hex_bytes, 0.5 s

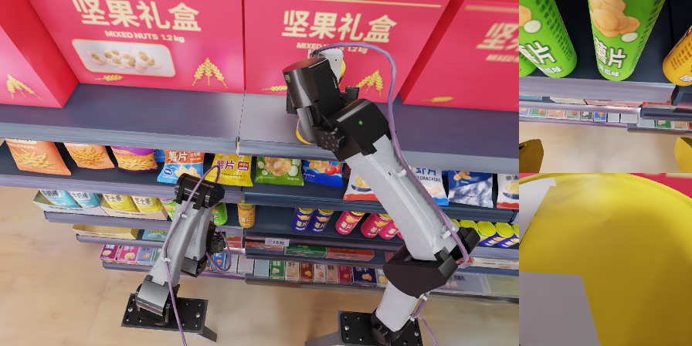R 145 416 480, 25 37 89, 97 -13 -22, 84. L -166 1017 388, 0 73 68, 100 0 0, 83. Camera 1173, 2 84 55, 100 -2 0

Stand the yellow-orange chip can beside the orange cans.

78B8028297FE7F48081698008008008008008001A8
